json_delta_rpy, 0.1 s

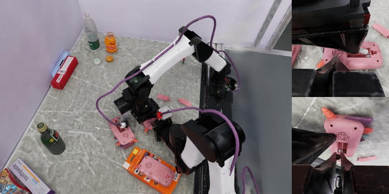R 261 -24 52, -20 0 -98, 69 -71 -14, 10. L 267 7 39, 67 -72 -21, -73 -68 0, 0. Camera 216 461 850, 10 -58 -81, -98 -19 1

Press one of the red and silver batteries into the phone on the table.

{"right": {"rotation": {"roll": 0.1, "pitch": 0.1, "yaw": -0.1}, "grip": 0.00}}
